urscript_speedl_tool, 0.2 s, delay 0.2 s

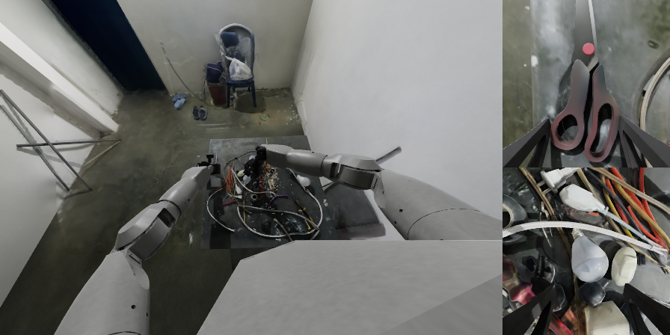R -8 848 394, -38 90 -20, -74 -16 65, 71. L -271 901 448, -2 91 41, 100 -1 5, 71. Base. Head -17 63. Camera 923, 0 89 46, 100 0 0

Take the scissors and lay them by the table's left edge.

speedl(in_tool([-0.003, 0.003, -0.003, 0.00, -0.02, -0.01]), a=5) # right
rq_move(53) # right
speedl(in_tool([0.000, 0.000, 0.000, 0.00, 0.00, 0.00]), a=5) # left
rq_move(171) # left
set_base([0.000, 0.000, 0.00])
set_head([0.00, 0.00])
